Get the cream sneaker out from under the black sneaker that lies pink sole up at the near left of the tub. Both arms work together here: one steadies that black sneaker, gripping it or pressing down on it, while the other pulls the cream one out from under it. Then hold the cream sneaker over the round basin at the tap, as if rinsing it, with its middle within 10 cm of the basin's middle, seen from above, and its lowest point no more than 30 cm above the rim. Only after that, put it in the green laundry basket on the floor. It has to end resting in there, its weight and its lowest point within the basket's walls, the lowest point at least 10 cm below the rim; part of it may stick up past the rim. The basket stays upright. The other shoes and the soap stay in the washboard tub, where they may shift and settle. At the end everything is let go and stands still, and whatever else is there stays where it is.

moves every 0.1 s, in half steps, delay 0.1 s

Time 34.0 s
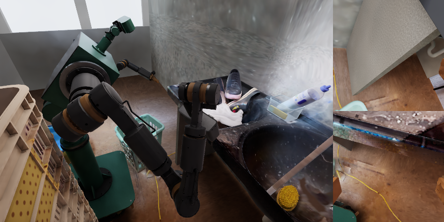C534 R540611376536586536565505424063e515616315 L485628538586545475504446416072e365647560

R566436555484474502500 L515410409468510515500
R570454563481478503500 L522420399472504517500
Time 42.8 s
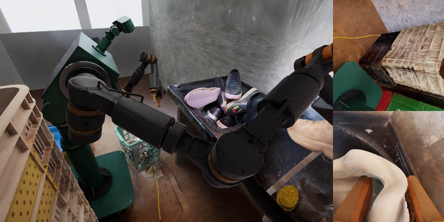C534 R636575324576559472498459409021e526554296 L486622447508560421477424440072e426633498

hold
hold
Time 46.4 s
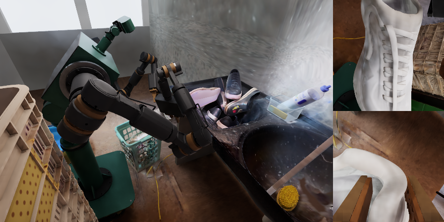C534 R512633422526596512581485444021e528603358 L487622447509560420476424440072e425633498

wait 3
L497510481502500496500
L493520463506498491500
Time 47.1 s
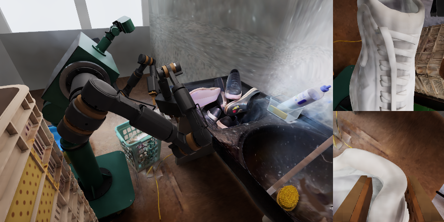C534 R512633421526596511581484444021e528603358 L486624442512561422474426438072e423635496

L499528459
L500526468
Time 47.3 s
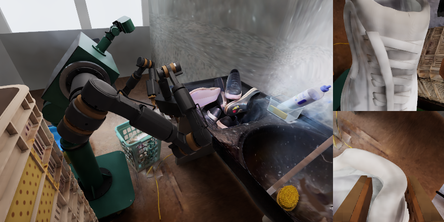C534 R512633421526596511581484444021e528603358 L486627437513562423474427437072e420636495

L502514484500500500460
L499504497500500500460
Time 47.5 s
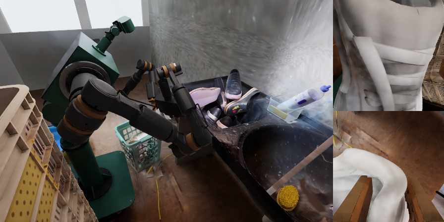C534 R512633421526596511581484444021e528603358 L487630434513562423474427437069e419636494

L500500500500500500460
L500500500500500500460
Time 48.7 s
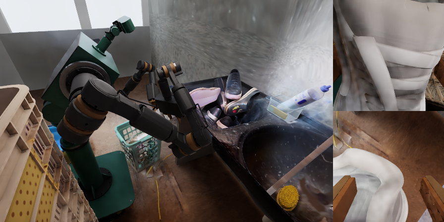C534 R512633422526596512581485444043e528603358 L486631434513563423474427436065e419637495

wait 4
R496484498
R491468496
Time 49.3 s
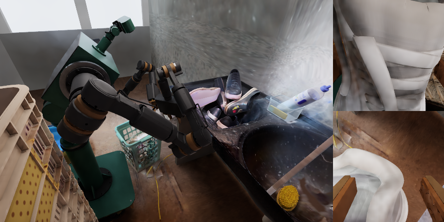C534 R512633421526596512581485444043e528603358 L486631434513563423474427437065e419637495

R495448485e490504530
R500434472e491504529
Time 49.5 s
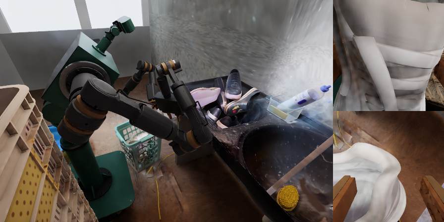C534 R511628420526596511581484444043e528602360 L486631434513563423474427437065e419637495

R516456461 L494518515503498499490
R535480451 L490536530504496500490
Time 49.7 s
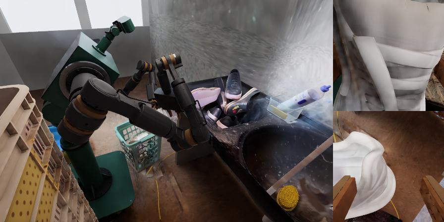C534 R512622417526596512581485444043e527602361 L486631435513563423474427436065e418637495

R532494457 L481566553507490503490
R523498470e499512471 L476586570509486504490
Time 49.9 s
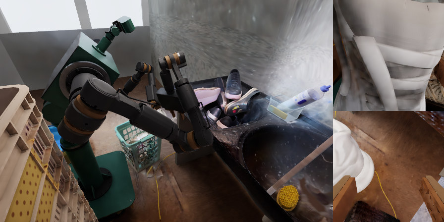C534 R516620412526596512581485444043e529602356 L485636439515564425476429434065e415640498

R512498486e494514493 L468596580511480505490
L464596585513474505490
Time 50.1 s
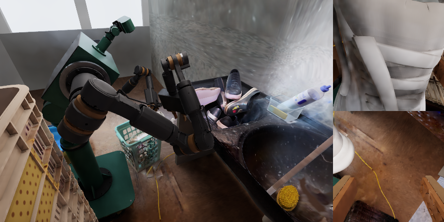C534 R517620409526596512581485444043e529603354 L483645447519567428481431430065e408645501

L458592587512468507490
L454588587513464510490
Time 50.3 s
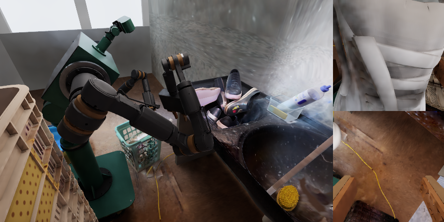C534 R518620409526596512581485443043e528603354 L479655456526571434490434425065e398649505

L446584590517458511490
L441578593519454512490
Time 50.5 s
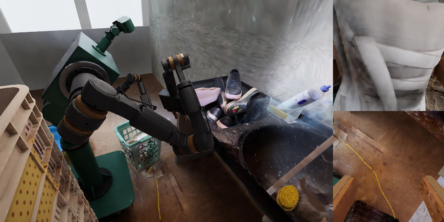C534 R518620409526596512581485443043e528603354 L475664466533575443504439421065e386652507

L437570591521452513490
L434566594523452513490
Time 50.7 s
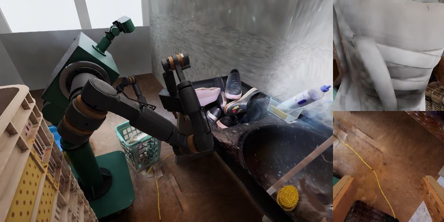C534 R518620409526596512581485444043e528603354 L469672477539581456521445419065e374653506

L432564593525456512490
Re495508507 L431562595528458511490e405480468
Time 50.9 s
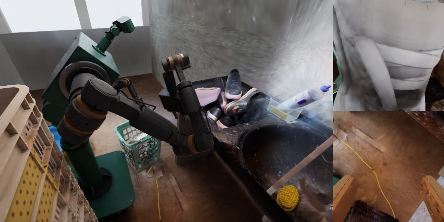C534 R518620409526596512581485444043e528603354 L462678487542586471538454420065e363653505

Re494510509 L438556585527464509490e418478469
L444552574525470508490
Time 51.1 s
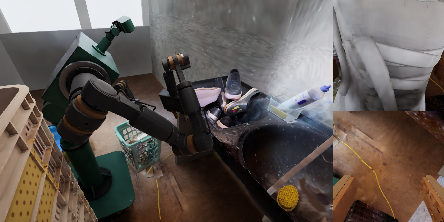C534 R518620409526596512581485444043e528604354 L455685498542590487552464422065e354651502

L460538555519482506490
L472526538514488503490
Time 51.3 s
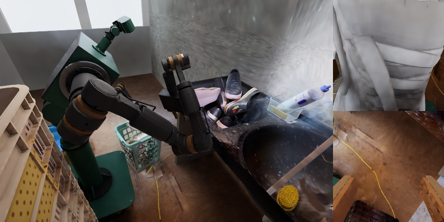C534 R518620409526596512581485444043e528604354 L450690505541591499560472425065e348649500

L488512519506494500490
L496504505
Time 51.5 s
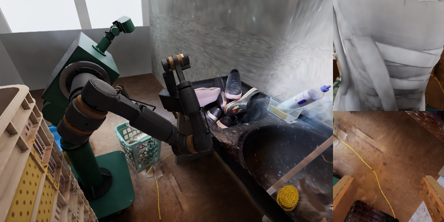C534 R518620409526596512581485443043e528604354 L448691508540591504563475426065e345648501

hold
hold
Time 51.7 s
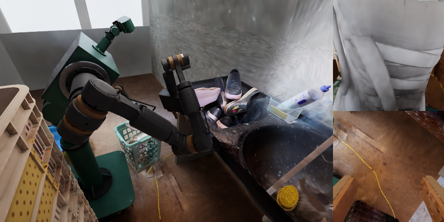C534 R518620409526596512581485444043e528604355 L448692508540592504563475426065e345648501

hold
L498524499
L498546499
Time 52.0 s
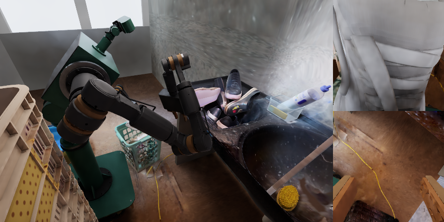C534 R518620409526596512581485444043e528604355 L448692508541591504563475427065e344648501

L497582501
L497610501
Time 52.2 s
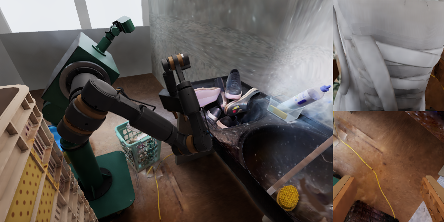C534 R518620409526596512581485444043e528604355 L448699508541591504563475426065e343647503

L492622503
L493628501
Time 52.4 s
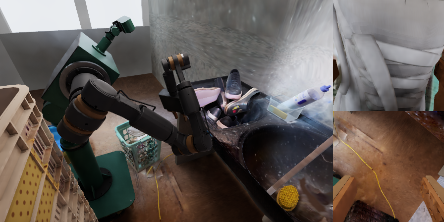C534 R518620409526596512581485444043e528604355 L448712508541591503563475426065e341647505

L497628503
L497626503e525508502
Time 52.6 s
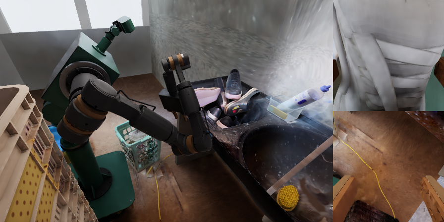C534 R518620409526596512581485444043e528604355 L447725508541591503563475426065e341648507

L497614503e532508496
L497602501
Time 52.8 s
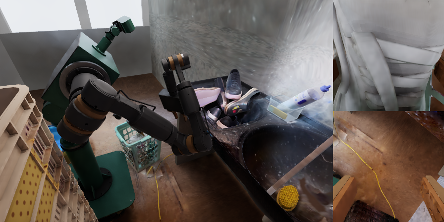C534 R518620409526596512581485444043e528604355 L447739508540591504563475426065e344649508

L499576502
L501550503
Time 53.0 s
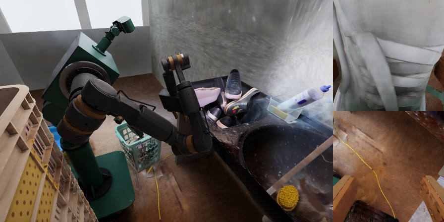C534 R518620409526596512581485444043e528604355 L446748508540592504563475426065e347649508

L502536501
L502532501
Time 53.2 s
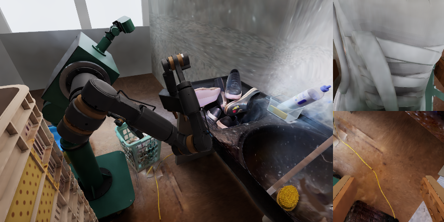C534 R518620409526596512581485444043e528604355 L446753508540592504563476426065e349650508

L502516501
hold
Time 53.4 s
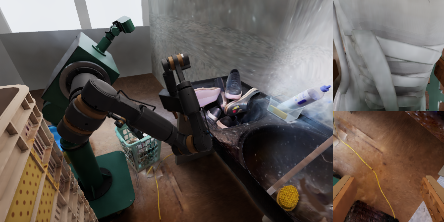C534 R518620409526596512581485444043e528604355 L447756508540592504563475427065e351650508

hold
hold
